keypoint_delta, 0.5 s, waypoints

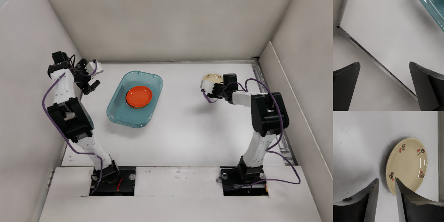R 263 852 640, -43 66 61, 19 -60 78, 29. L -408 722 607, 28 76 59, 54 39 -75, 85. Camera 906, -1 86 51, 100 1 0

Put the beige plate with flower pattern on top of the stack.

R506529517502497504500502497 L500500500502502497498499504
